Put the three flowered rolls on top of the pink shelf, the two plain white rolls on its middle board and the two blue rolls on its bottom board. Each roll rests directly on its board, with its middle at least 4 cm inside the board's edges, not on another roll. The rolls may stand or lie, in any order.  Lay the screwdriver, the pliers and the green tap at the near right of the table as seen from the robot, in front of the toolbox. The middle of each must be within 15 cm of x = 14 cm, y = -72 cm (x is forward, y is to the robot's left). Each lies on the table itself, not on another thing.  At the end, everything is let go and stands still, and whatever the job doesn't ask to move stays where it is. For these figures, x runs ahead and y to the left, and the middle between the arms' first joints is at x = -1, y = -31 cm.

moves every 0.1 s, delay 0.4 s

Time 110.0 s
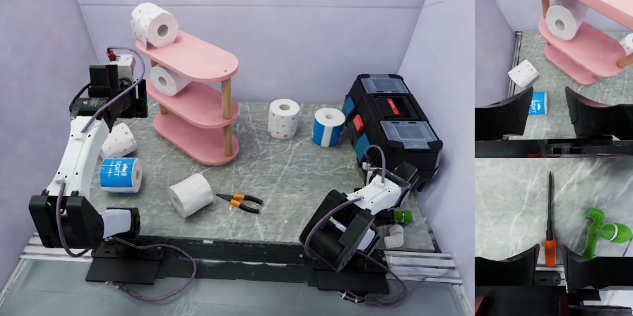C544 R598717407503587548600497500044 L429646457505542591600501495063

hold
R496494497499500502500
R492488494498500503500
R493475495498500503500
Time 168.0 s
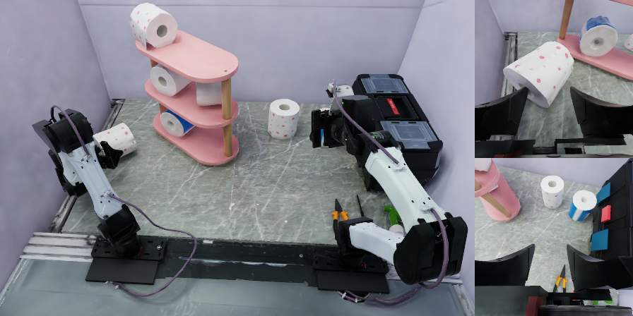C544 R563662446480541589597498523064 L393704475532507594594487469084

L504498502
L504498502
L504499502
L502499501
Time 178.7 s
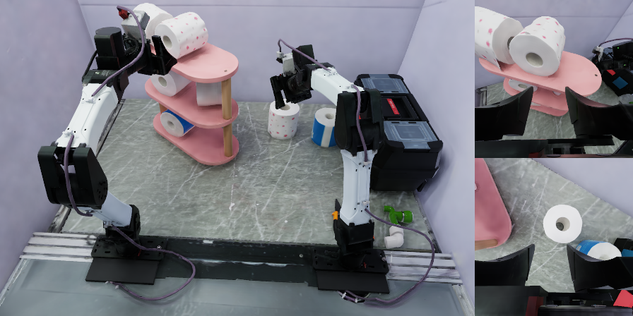C544 R542679508470568567590496544064 L451622477546510588588489455063

R497500498 L491540473488495509500
R496501498 L492524484493496505500
R496503498 L494514490495497503500
R497503498 L495508494496498502500
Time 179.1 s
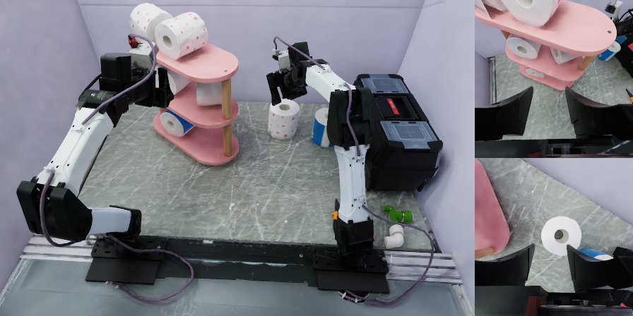C544 R540680513469568567589496545064 L450638459534532588594497465063

R497502499 L496507494497499501500
R497502499 L497506495497499501500
R498501499 L497506495497499501500
L497506495497499501500
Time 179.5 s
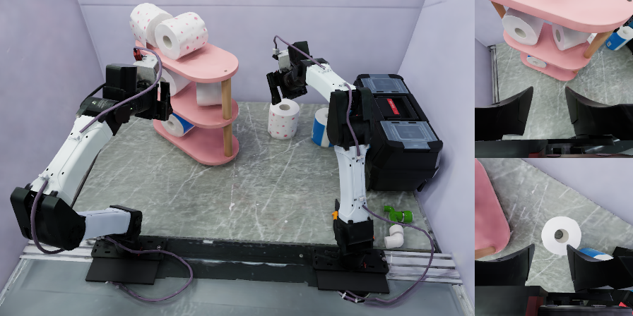C544 R540680513469568567589496545064 L448645455529539587595500468063

L498504496
L499502497
hold
hold
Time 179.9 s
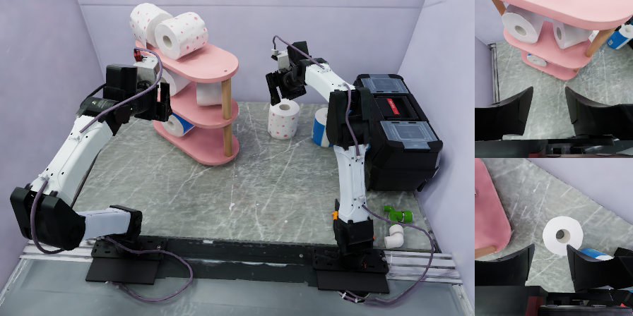C544 R539680513468569565589497546064 L448646455528541587595501469063

hold
hold
R499507502
R497513503498499499500
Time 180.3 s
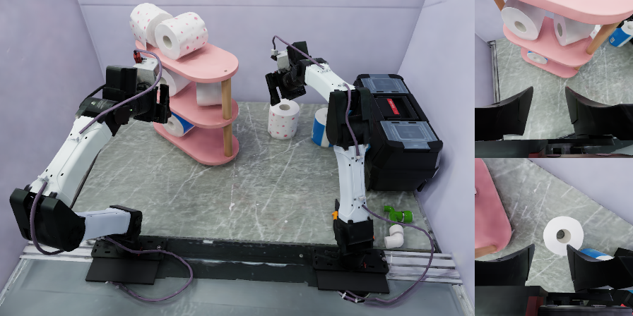C544 R539680513468569565588497547064 L447647454528542586595501469063

R495521506
R493528508497499499500
R493528510497499499500
R493523512
R493517514500499500500
R493515514
R493512514501499500500
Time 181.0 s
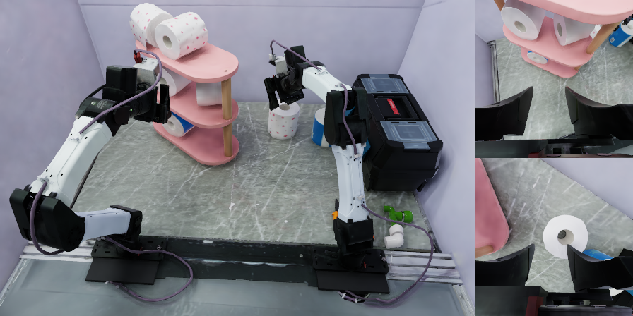C544 R538687513468572562588498547064 L448647453528542586595501469063

R494513512
R495507510
R497504506
R498501502500500500460
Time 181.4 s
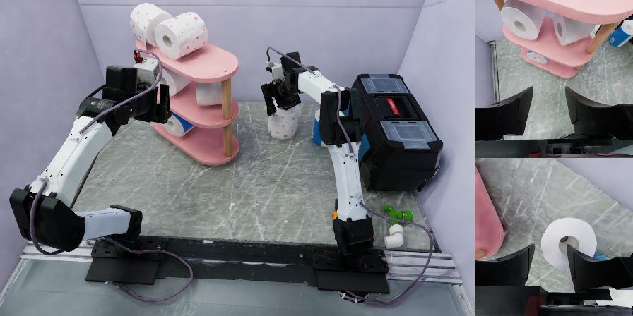C544 R537695516469574559588499548064 L448647453528542586595501469063

R499501500499500500460
R500495499498500500460
R501490497498500500469
R502482500499501500472
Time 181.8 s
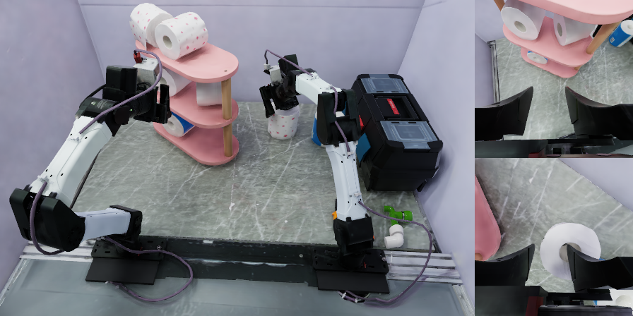C544 R536697518469574559587498549058 L448647453528542586595501469063

R501475505502501501472
R501477507504501501472
R501485505503501501490
R502494502
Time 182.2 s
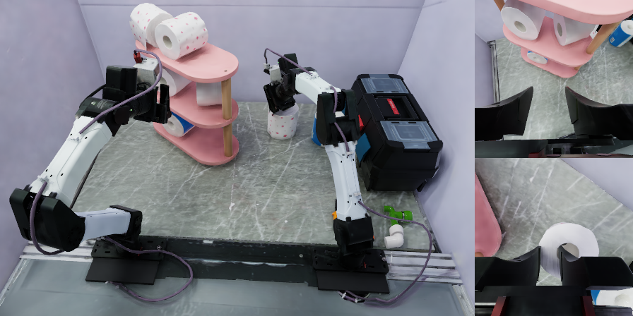C544 R536697517469576557587499549029 L448647453528542586595501469063

R502495502
R502494503
R501493504
R501493504
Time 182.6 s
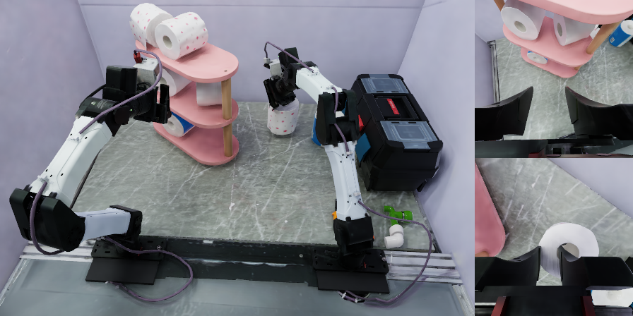C544 R535692518468575558587499549029 L448647453528542586595501469063

R501494503
R501496503
R501497502
R500497502
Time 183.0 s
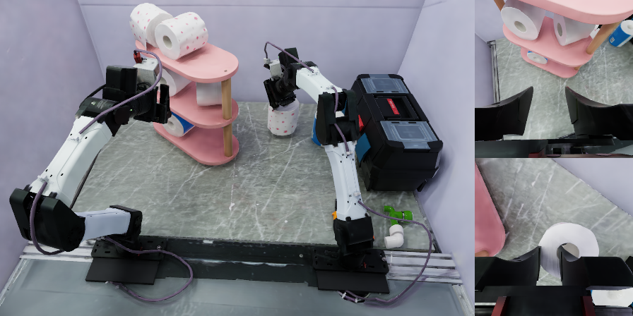C544 R536692518468575558587499549029 L448647453528542586595501469063

R500497501
R500498501
R500498501
R500498501
R500498501
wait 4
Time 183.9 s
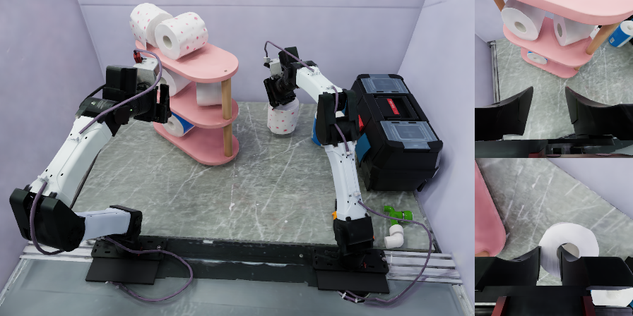C544 R535691518468575559587498549029 L448646454528542586595501469063

hold
hold
R499490498500502502490
R498481496500503503490
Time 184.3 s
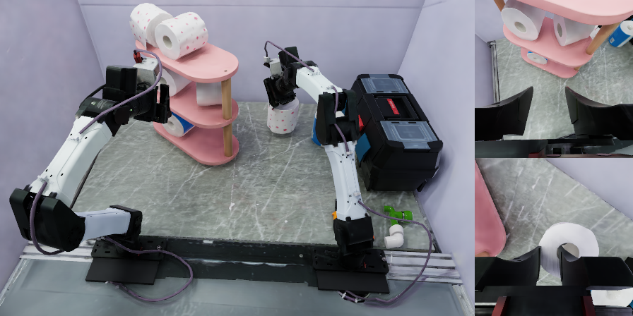C544 R535691519468574559587498549029 L448646454528542586595501469063

R495454493505507509490
R492428490510511513490
R492402484517514519490
R490385480523516523490
R489382476527516525490
R489387478529516526490
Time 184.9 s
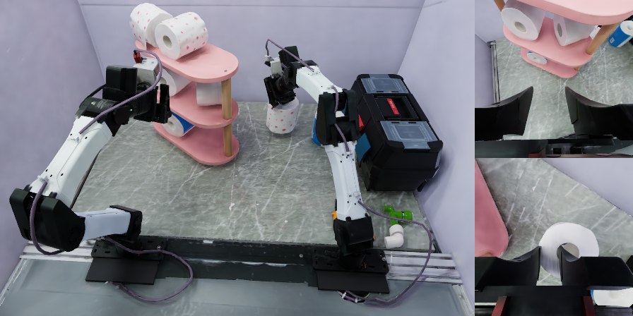C544 R535689518468573560589502545029 L448646454528542586595501469063

R492398478528515527490
R494406478527514528490
R497412478526513529490
R498412476527512529490
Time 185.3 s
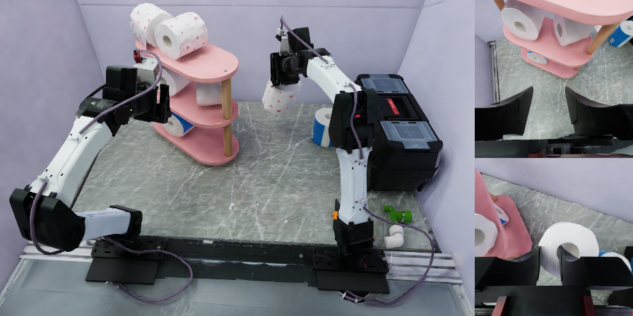C544 R533658511464553577593513534028 L448646454528542586595501469063

R499413474527511530490
R500413473526510530490
R500416472525509532490
R501420471524508533490
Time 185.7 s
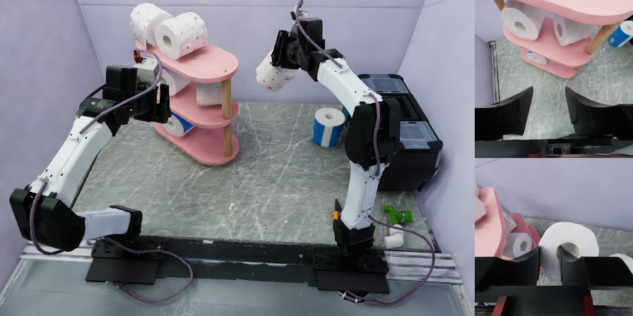C544 R531632502465523591592529528028 L448646454528542586595501469063

R498428470522506535490
R496433469520505536490
R487443472515503537490
R481452474511501538490
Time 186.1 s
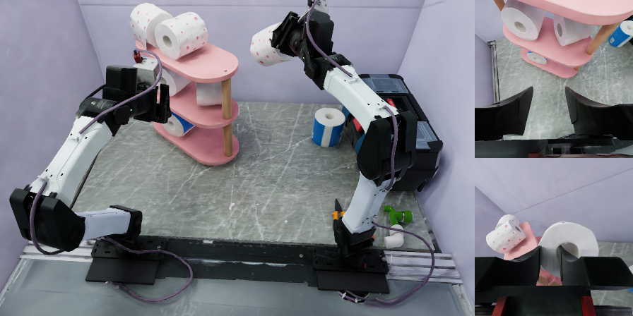C544 R529608493470492595583546530028 L448646454528542586595501469063

R469472480505498534490
R461488486500496530490
R452508495495495523490
R445523502491494517490
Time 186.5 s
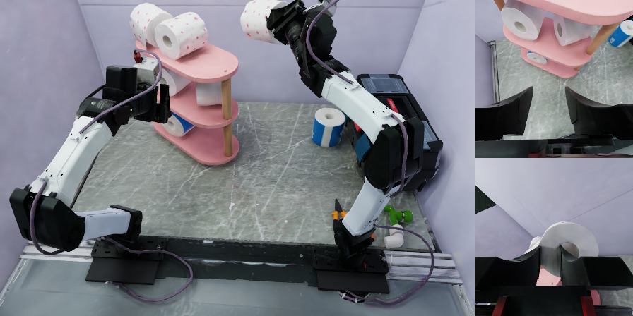C544 R524589484478467592566564538028 L448646454528542586595501469063

R445529504490494511490
R449527502492494508490
R462519503496496506490
R472513505499497505490
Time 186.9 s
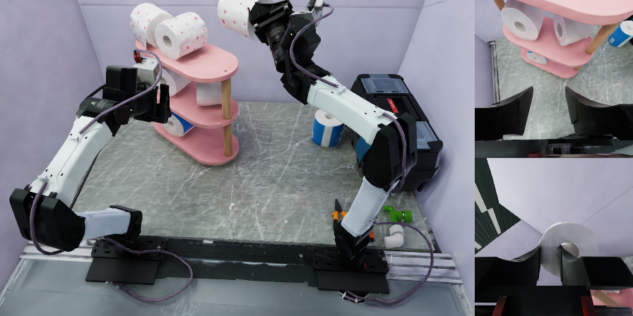C544 R511585477483461591544579542028 L448646454528542586595501469063

R483512508501499504490
R488514508502500504490
R490518506502500503490
R491525505
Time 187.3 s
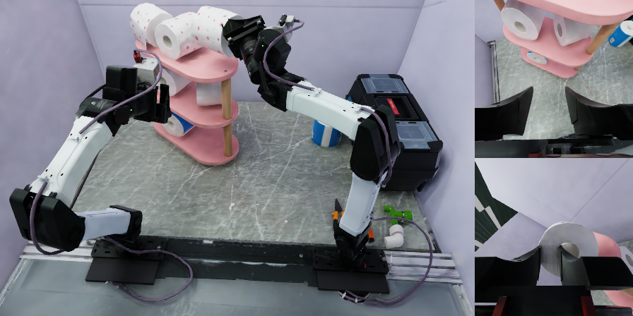C544 R495595477477469592537585538028 L448646454528542586595501469063

R490533506
R489535506
R490532505498499498490
R491528504498499498490
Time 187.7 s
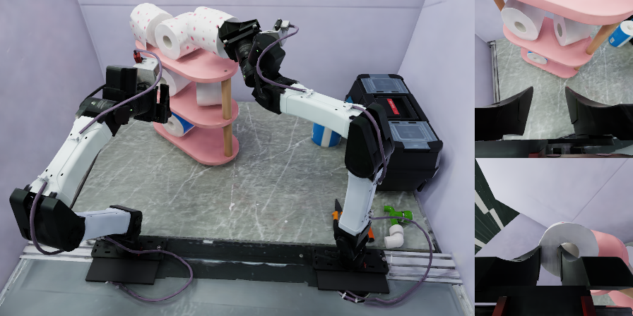C544 R494597479479466592534585539028 L448646454528542586595501469063

R491522503498499498490
R492519503498499498490
R492516503498499498537
R491516503498499498537
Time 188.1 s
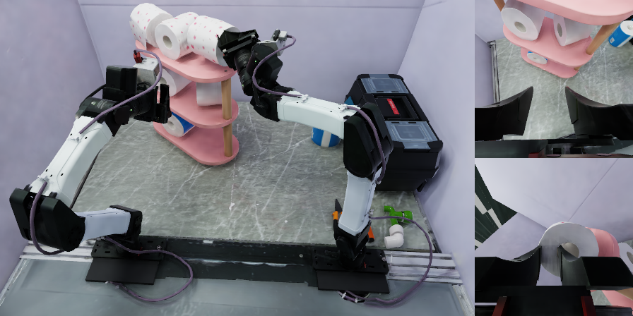C544 R493604480479467592535586539028 L448646454528542586595501469063

R491516503498499498534
R491517503497499497500
R491519503497499497500
R491519503497499497500
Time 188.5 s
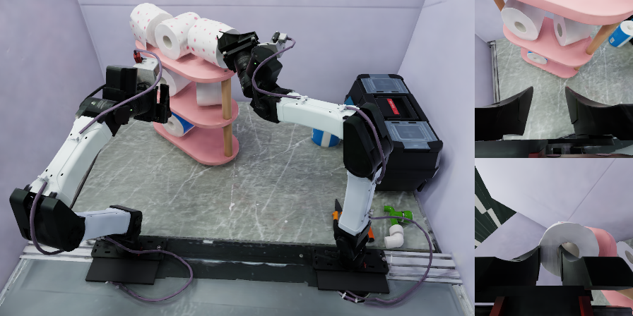C544 R493604479479466592534586539046 L448646454528542586595501469063

R491519504497499496500
R491518504497500496500
R492518504497500496500
R494515503497500497500
R497509502
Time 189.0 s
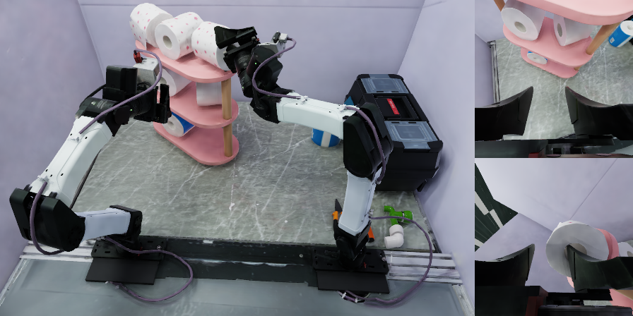C544 R493604479480466592533586539064 L448646454528542586595501469063

R500503501
hold
hold
hold
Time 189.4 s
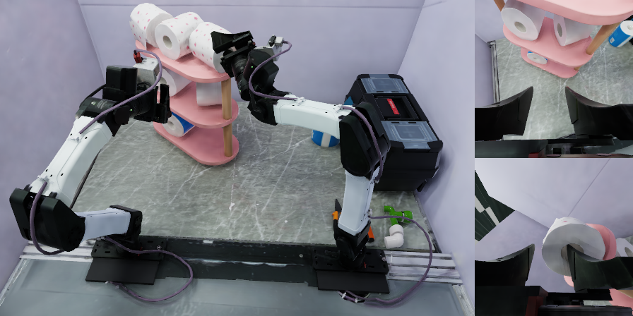C544 R491608480478468592535586538064 L448646454528542586595501469063

R503502497
R505503494
R508503490
R512500485500499499500
R516495482
R518493481
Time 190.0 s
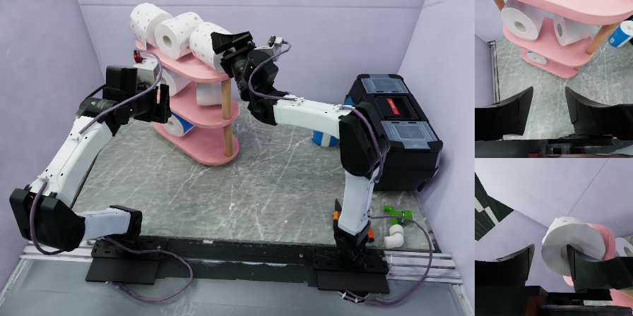C544 R491609480478469592535586537064 L448646454528542586595501469063

R517490482
R515488483
R512486487
R509487491
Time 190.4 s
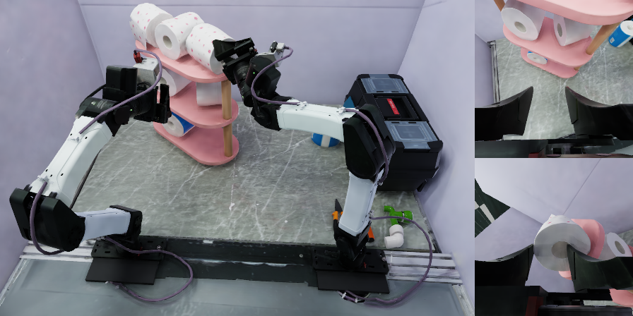C544 R493613477477471593537586536064 L448646454528542586595501469063

R508487493
R507489494
R507488494
R507488494
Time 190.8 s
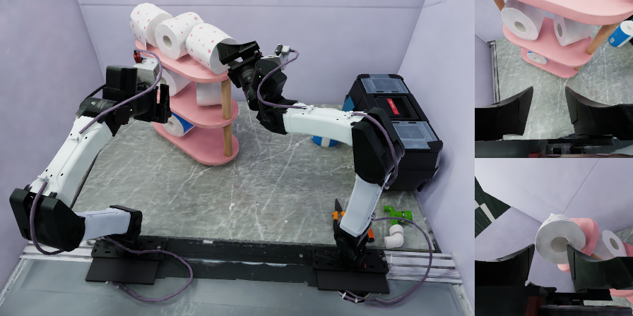C544 R495613474476471593537586536064 L448646454528542586595501469063

R506488494
R504492496
R502497499
R499502501
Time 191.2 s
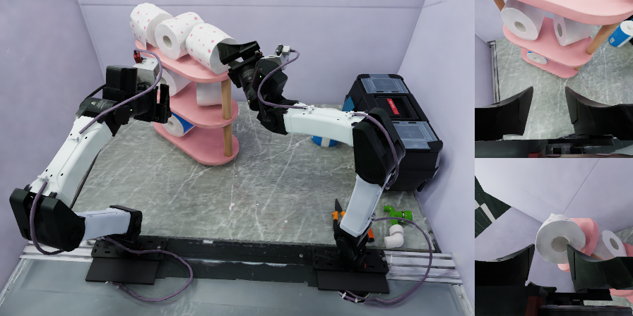C544 R495612474476471593537586536064 L448646454528542586595501469063

R499503501
R499503501
R499502501
R499501501
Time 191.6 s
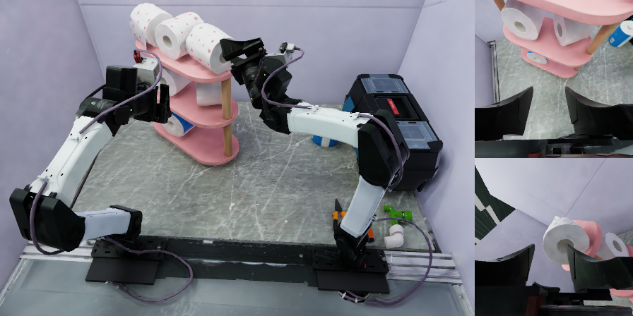C544 R497609472477469592535586538064 L448646454528542586595501469063

hold
hold
hold
R501504496499499497500
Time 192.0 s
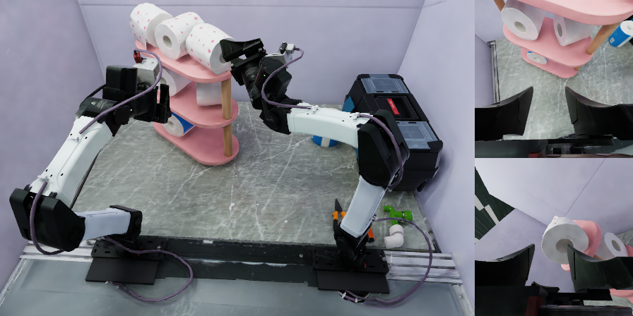C544 R497610472477469592536586537064 L448646454528542586595501469063

R504508491498498495500
R513522496495497486500
R523530502493497478500
R539543513490498468500
R553557523487499461500
R559571526483499457500
R559578525480498456500
R558580522478496457500
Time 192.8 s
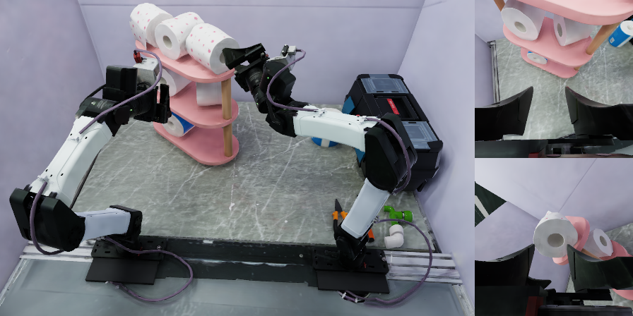C544 R501616472473476593546582534064 L448646454528542586595501469063

R560578521477496458500
R562573521477495460500
R562569523477494462500
R563563526478492465500
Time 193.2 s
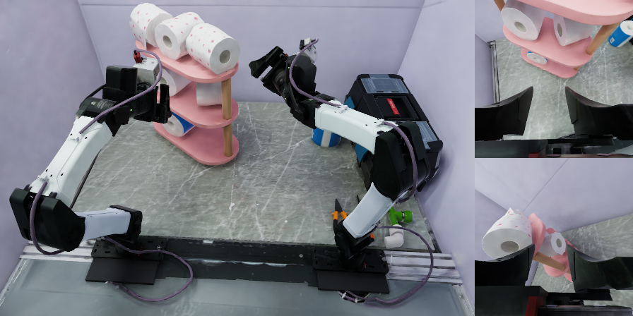C544 R521632482473500596575563521064 L448646454528542586595501469063

R564558526478491468500
R565554526479490471500
R566552526480489473500
R560547523483490478500
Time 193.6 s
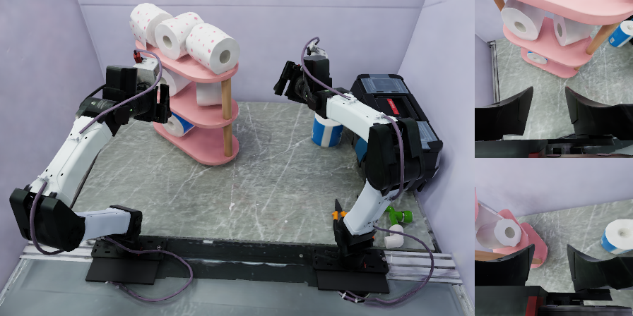C544 R542655489479532592594534510064 L448646454528542586595501469063

R555542521485491482500
R539529516490494489500
R527516515495497494500
R513504509499498498500
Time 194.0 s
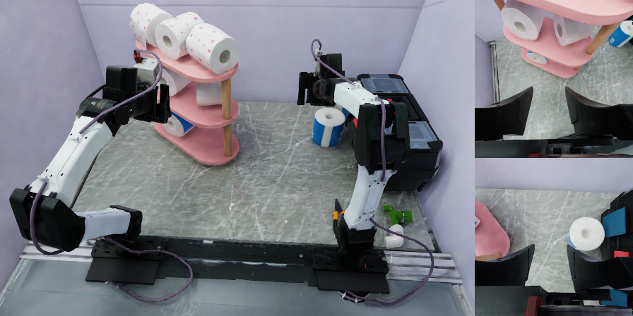C544 R564673499488556582599508510064 L448646454528542586595501469063

R506496507
R504492506
R504492506
R504492506
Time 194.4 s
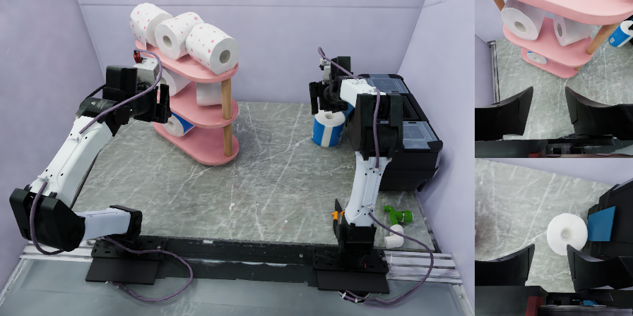C544 R576685503492567574599496514064 L448646454528542586595501469063

R504494506
R503498503
R501502500
R500504499
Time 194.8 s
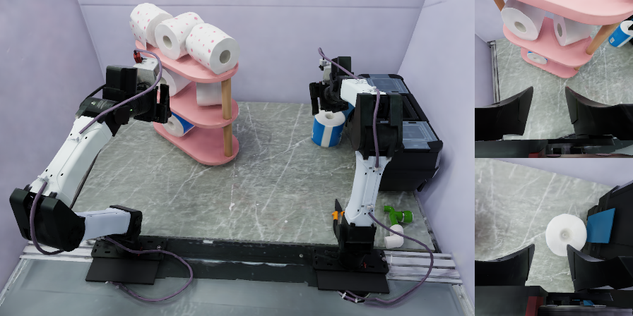C544 R577684504492567574599496515064 L448646454528542586595501469063

R499502499
hold
hold
hold
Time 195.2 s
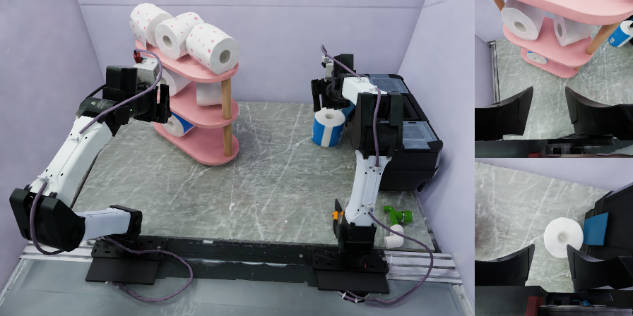C544 R578683505491566575599496515064 L448646454528542586595501469063

hold
R499507501498500500500
R498514502496500500500
R497521506495500500500
R497524508495500500500
R497523509496500500500
R497520509496500500500
R497517510
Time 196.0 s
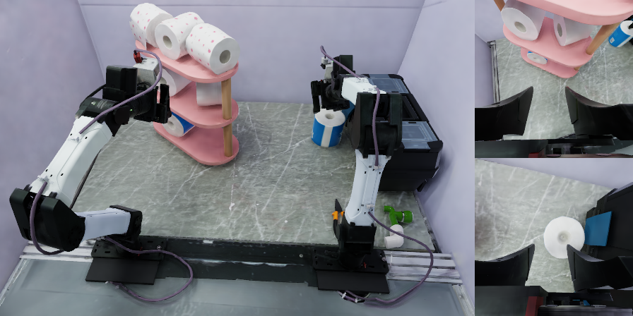C544 R578685505491568573599497515064 L448646454528542586595501469063

R497516511498500500500
R497516510498500500500
R497514511498500500500
R497511507
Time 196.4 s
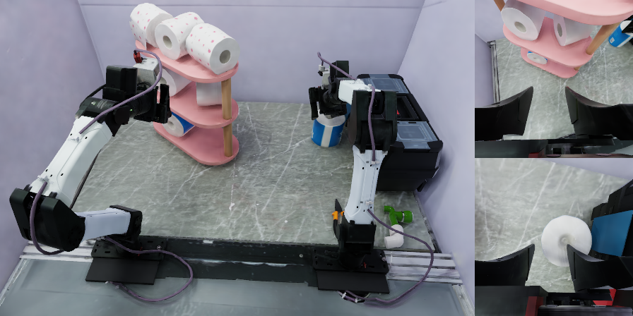C544 R578694507491572569599498515064 L448646454528542586595501469063

R496507503
R496505498498500500460
R496506496498500500460
R497499495497499500460
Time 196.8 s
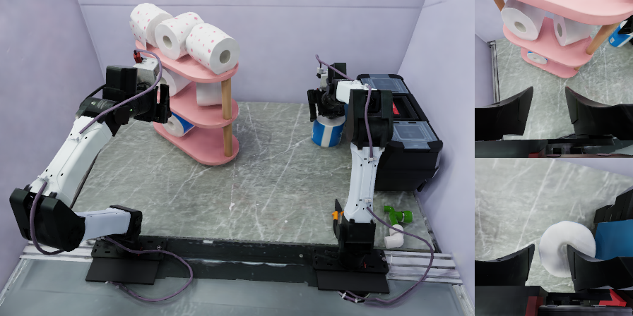C544 R578698511491573567599498515064 L448646454528542586595501469063

R498492494497499500466
R499485497498500500467
R500478502501500500467
R500479505503500499490
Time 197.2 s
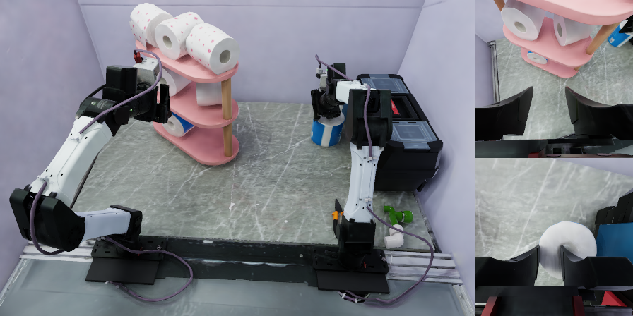C544 R577699511490574567599499516034 L448646454528542586595501469063

R499483506504500499490
R498488504503500499490
R499490503
R499489504503500499490
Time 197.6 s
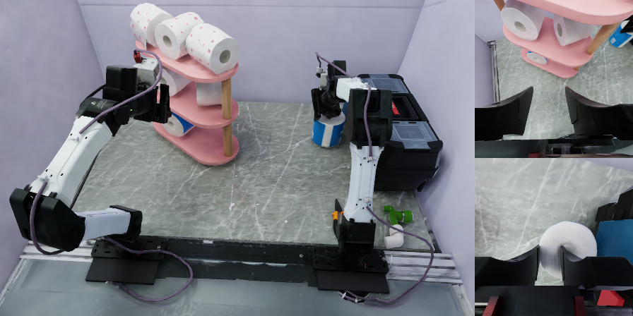C544 R577697510490576564599499516034 L448646454528542586595501469063

R499488505504500500490
R499488505504500500490
R500490504504500500490
R500490504503500500490
